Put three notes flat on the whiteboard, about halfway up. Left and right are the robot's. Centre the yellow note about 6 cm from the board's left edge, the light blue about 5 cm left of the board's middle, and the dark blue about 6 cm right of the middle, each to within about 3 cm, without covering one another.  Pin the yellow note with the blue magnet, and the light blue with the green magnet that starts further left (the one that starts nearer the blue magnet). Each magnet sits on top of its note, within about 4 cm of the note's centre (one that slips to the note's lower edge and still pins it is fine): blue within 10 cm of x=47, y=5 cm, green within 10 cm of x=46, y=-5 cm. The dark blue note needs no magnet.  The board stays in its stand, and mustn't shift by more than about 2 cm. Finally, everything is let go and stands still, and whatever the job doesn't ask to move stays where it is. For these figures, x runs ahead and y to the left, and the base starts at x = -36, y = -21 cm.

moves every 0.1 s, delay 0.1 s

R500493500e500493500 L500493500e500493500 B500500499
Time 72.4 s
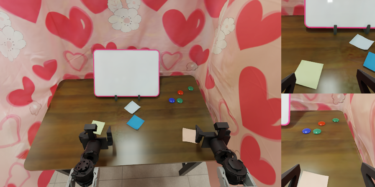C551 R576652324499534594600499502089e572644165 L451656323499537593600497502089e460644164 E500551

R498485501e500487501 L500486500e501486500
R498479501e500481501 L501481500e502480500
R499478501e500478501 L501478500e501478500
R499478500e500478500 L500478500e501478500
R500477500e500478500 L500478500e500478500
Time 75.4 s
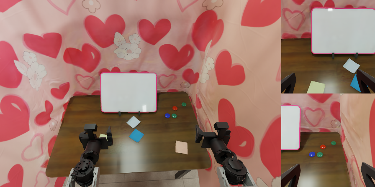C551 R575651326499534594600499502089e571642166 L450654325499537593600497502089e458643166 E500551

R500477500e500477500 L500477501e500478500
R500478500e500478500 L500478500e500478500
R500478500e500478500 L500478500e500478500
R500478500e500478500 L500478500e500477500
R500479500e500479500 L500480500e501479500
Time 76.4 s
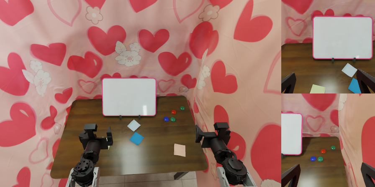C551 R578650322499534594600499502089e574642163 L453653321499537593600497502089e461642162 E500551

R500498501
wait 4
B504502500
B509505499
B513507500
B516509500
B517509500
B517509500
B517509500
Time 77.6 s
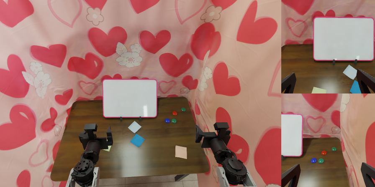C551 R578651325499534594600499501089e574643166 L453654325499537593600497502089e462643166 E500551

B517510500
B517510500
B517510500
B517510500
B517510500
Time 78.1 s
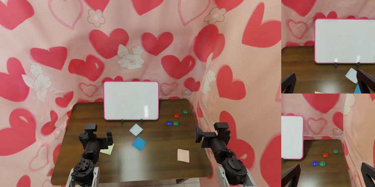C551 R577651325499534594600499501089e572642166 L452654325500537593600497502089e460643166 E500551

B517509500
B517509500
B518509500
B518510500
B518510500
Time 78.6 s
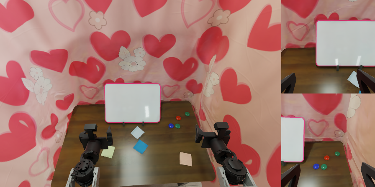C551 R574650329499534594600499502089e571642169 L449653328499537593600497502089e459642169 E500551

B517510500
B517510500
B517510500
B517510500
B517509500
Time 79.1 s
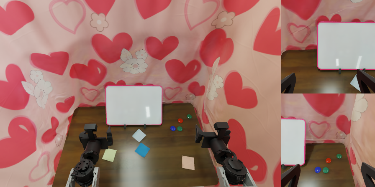C551 R576649326499534594600499502089e573641166 L451652325499537593600497502089e460641166 E500551

B517509500
B517509500
B517510500
B517510500
B518510500
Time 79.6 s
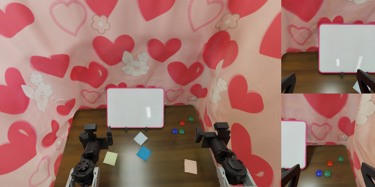C550 R577646325500534594600499500089e571637165 L452649326501537593600497501089e459638167 E500551

B518510500
B518510500
B517510500
B517509500
B517509500
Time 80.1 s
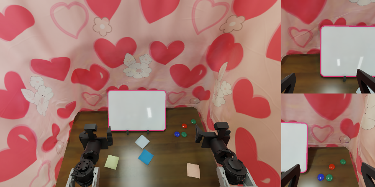C551 R577651325499534594600499501089e572642165 L452654325500537593600497501089e460643166 E500551

B517509500
B517510500
B517510500
B517510500
B517510500
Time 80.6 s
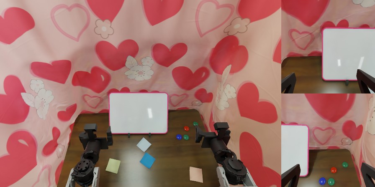C551 R584650328499534594600499502089e580641168 L459653327499537593600497502089e468642168 E500551

B513507500
B509505500
B505503500
hold
hold
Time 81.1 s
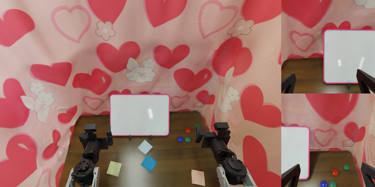C551 R578651325498534594600499503089e575642165 L453654323498537593600497503089e463643164 E500553

hold
E501590
E501590
E500546
hold
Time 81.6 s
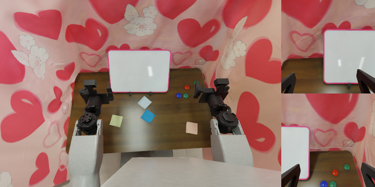C568 R576646322498534594600499502089e573637162 L451649320499537593600497502089e461637162 E500568

hold
hold
L501513496497501500500
L502528492495502501500
L504548486488504502500
L505560480483505503500
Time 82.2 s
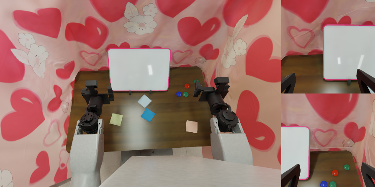C569 R576646322498534594600499502089e573637162 L452656319500542591600497501089e460637161 E500569

L504565479479507504500
L505566479477508504500
L504566479475509505500
L502564482476509505500
L502562484479508505500
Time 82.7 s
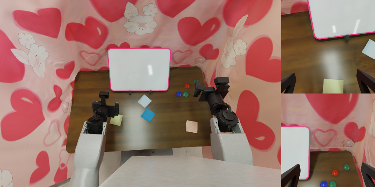C569 R576646322498534594600499502089e573637162 L455687308507572569600500490089e452637162 E500569

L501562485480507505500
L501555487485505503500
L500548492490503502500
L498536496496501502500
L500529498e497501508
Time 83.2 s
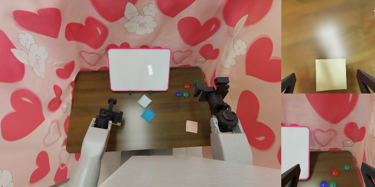C569 R576646322498534594600499502089e573637162 L457719300508590543598501480089e445640172 E500569

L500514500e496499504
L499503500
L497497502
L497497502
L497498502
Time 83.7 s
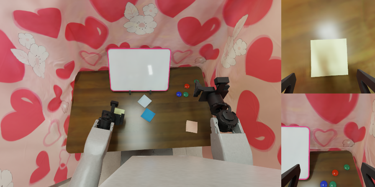C569 R576646322498534594600499502089e573637162 L458726298509590542598500479089e445641173 E500569

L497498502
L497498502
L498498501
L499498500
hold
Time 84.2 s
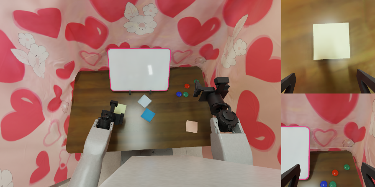C569 R576646322498534594600499502089e573637162 L458725299508590542598501479089e445641174 E500569

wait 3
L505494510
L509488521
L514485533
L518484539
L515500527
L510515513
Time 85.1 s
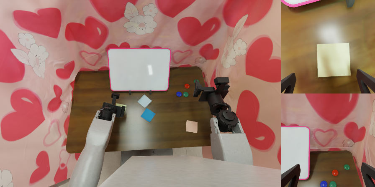C569 R576646322498534594600499502089e573637162 L460721311507590543598503479089e446643182 E500569

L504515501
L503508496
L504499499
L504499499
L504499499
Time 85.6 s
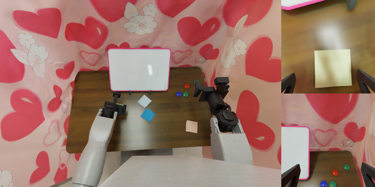C569 R576646322498534594600499502089e573637162 L461725313507590543598502479089e447644186 E500569

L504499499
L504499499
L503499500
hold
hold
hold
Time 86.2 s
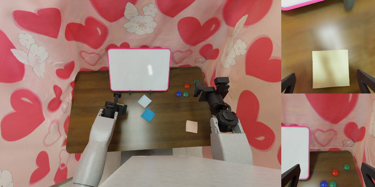C569 R576646322498534594600499502089e573637162 L462725313507590543598502479089e448644186 E500569

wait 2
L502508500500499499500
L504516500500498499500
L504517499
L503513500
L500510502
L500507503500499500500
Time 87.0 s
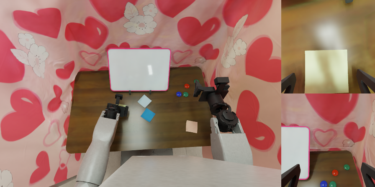C569 R576646322498534594600499502089e573637162 L463732312508590542598501480089e450645187 E500569

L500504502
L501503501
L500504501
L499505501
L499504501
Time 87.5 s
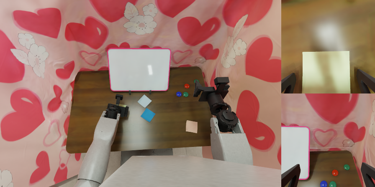C569 R576646322498534594600499502089e573637162 L463735312507590542598501481089e451645189 E500569

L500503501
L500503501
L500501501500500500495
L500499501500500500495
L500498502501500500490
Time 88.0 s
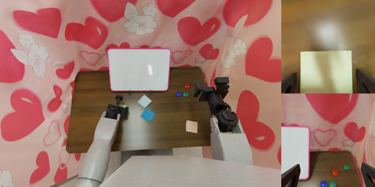C569 R576646322498534594600499502089e573637162 L463738312507590542598501481086e451645189 E500569

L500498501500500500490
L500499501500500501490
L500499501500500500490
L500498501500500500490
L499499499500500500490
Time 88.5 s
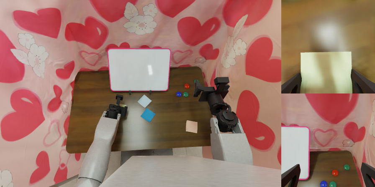C569 R576646322498534594600499502089e573637162 L463737313507590543598501481072e452645190 E500569

L499499500500500500495
L499499500500500500495
L500499500500500500495
L499499499500500500505
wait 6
L500498501
hold
hold
hold
hold
L500487503501499500500
L500475506
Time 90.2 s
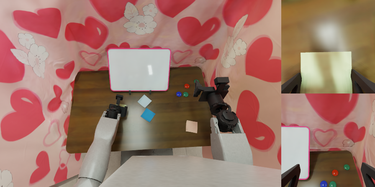C569 R576646322498534594600499502089e573637162 L463737313507590543598501481072e452645190 E500569

L499460521508498500500
L497453532514497499500
L496452543521495498500
L497454550524493498500
L499459554526493497500
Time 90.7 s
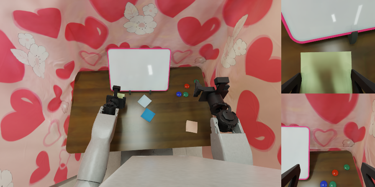C569 R576646322498534594600499502089e573637162 L462717328505577563599504487072e453646190 E500569

L500462558527493497500
L497467559525493498500
L496473558521494498500
L498481553516496498500
L497485550513496499500
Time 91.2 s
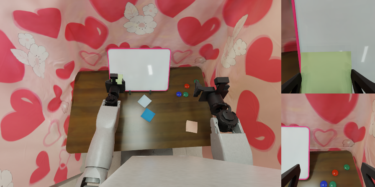C569 R576646322498534594600499502089e573637162 L461702355500544590600503498072e460647201 E500569

L497492542507497499500
L498498536503498499500
L498501528e495496530
L499504522e493496525
L500503514
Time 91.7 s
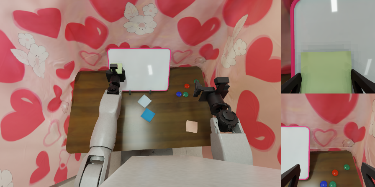C569 R576646322498534594600499502089e573637162 L460700373497535594600501502072e462647218 E500569

L496503508
L496502503
L496502501
L497502499
L497502499
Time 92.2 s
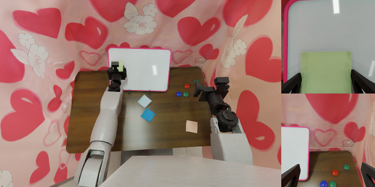C569 R576646322498534594600499502089e573637162 L461700377498534594600501501072e461646222 E500569

L497502499
L497502499
L497502499
L497501499
L497501499
L498501499
L498501499
L498500499
L498500499
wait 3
L499500499500500501518
L499500499500500501518
L501499499500501500512
L505497501
L505498500
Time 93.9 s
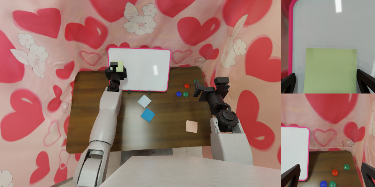C569 R576646322498534594600499502089e573637162 L459701376497535594600502503089e460646222 E500569

L505497500
L504497500
L507492491
L509485482
L522488468496505502500
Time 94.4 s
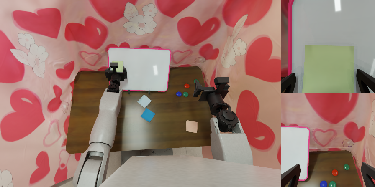C569 R576646322498534594600499502089e573637162 L459701375497536593600502502089e460646221 E500569

L534495459491509504500
L541501459486515506500
L538506462482518507500
L530506470482519508500
L527504477484518508500
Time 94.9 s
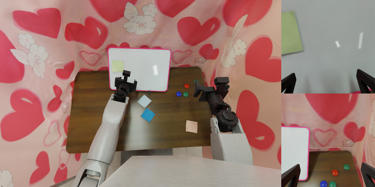C569 R576646322498534594600499502089e573637162 L480705353515559579597507477089e456647205 E500569

L527507480484518508500
L531509481483519508500
L533512481483519507500
L531514483484518507500
L526519487488514507500
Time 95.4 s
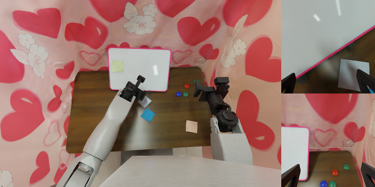C569 R576646322498534594600499502089e573637162 L496713339528582550584504446089e446646211 E500569

L523521490491511505500
L516518496496506502500
L511516500
L505508502
L505499503
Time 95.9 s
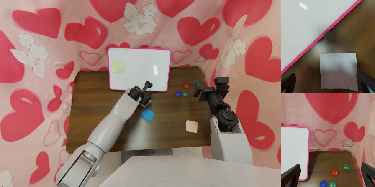C569 R576646322498534594600499502089e573637162 L504725332527591531574501433089e445645220 E500569

L505493505
L504493505
L503495504
L501497502
L500497502
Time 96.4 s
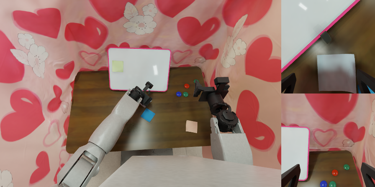C569 R576646322498534594600499502089e573637162 L506726331528591532574501433089e446645220 E500569

L500498501
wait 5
L502505496
L504511492
L506516487
L506517486
L504513487
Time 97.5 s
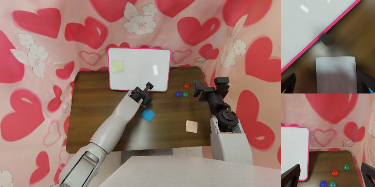C569 R576646322498534594600499502089e573637162 L507728331528590534574502433089e447646219 E500569

L502511492
L501509496
L502509496
L502507496
L502506497
